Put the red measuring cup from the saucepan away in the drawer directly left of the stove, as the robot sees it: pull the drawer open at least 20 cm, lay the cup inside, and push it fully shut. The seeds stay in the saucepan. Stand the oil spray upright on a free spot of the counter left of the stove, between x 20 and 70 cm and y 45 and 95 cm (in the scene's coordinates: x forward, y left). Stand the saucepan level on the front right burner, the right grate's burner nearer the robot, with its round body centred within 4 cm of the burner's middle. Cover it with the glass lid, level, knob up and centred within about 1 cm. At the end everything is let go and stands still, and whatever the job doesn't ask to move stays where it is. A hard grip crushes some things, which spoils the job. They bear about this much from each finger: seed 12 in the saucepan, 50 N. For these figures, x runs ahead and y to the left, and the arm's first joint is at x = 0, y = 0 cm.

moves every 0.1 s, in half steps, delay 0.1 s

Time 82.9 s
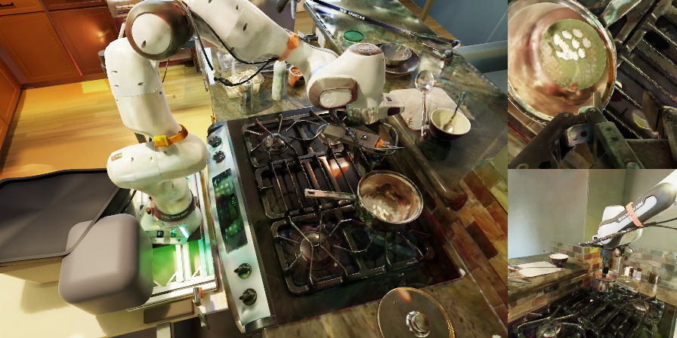C553 R586677384524595482429530563044e456583403

R492520469492500501500
R493522471494498500500
R491524471
R492522475
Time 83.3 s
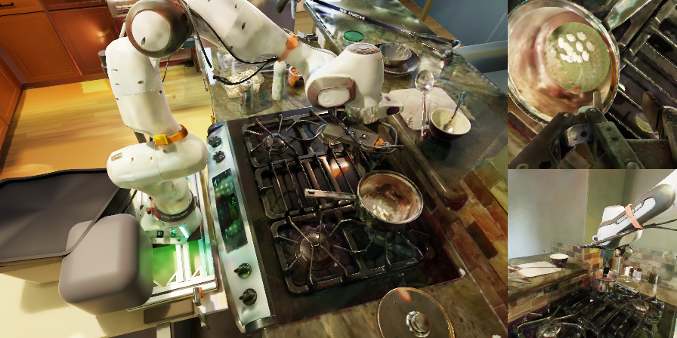C553 R585678383525595480429532562044e455584405

R496514484
R500506494
hold
R502498506
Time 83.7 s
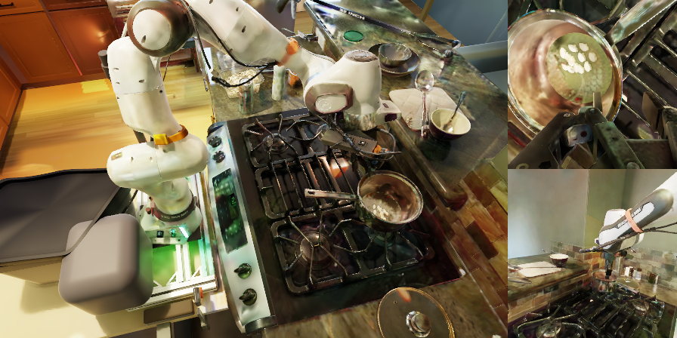C553 R584680379525594478428533562044e455584406

R502498506
R501498504
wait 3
R509526494
R514554488
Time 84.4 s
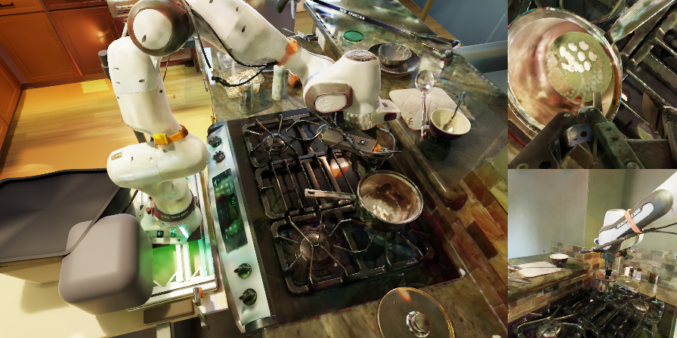C553 R585680380525594478428533561044e456585407

R519582482
R514574486
R511560489
R512544497
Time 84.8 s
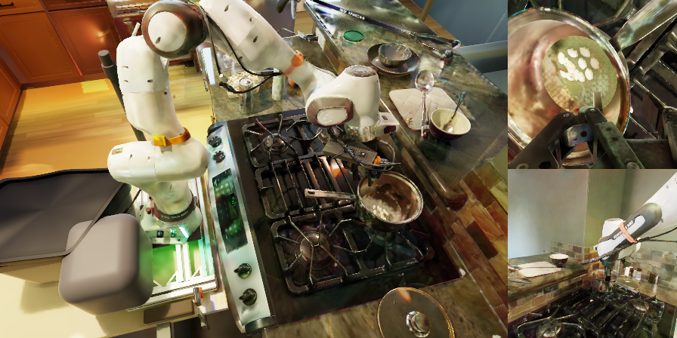C553 R587690376525594476428534561044e462586407

R509526505506500500500
R506516509506500500500
R504504511506500500460
R503500514506500500460
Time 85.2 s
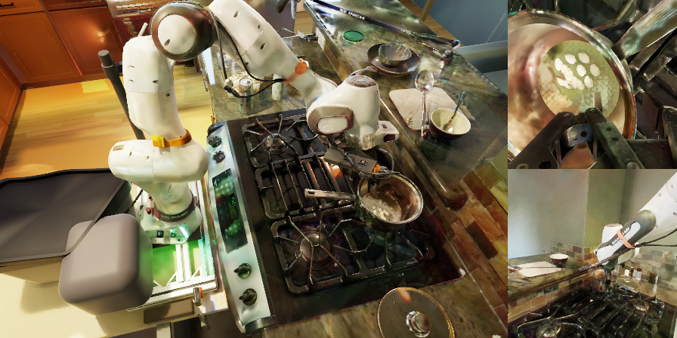C553 R588695375524594476428534561042e465587407

R503496514506500500460
R503496514506500500470
R504496511506500498480
R505494507504500499488
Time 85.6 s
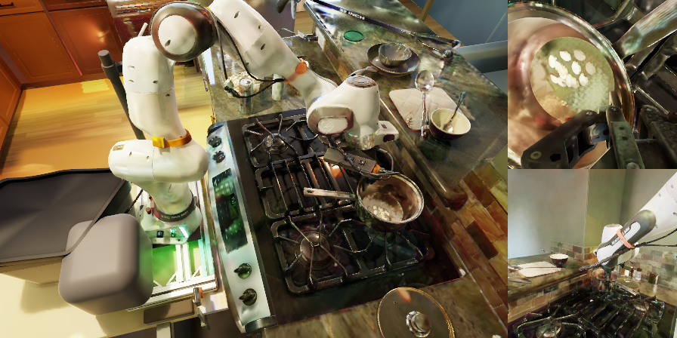C553 R588695376524594477428533561012e465587406

R504496505502500499488
R503496503502500499488
R503496501
R503496501
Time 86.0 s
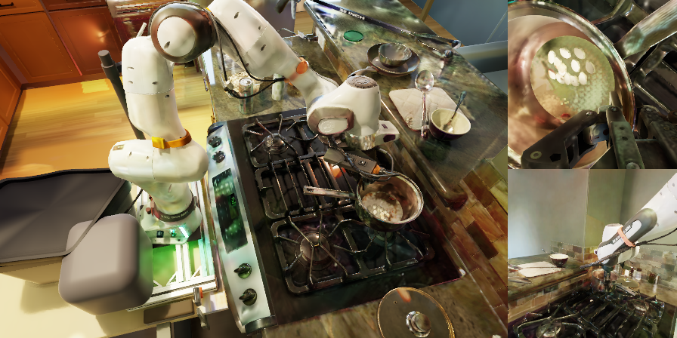C553 R588695376524595479428532562012e465586405

R503496501
R502496499
R502486499
R502476499
R501464497
R501454497
R500436496
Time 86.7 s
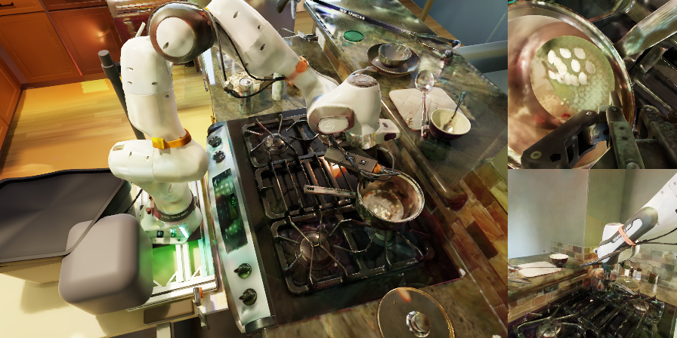C553 R588693377525595480428532562012e464585404

R499424496
R497438497
R497456497
R494474496
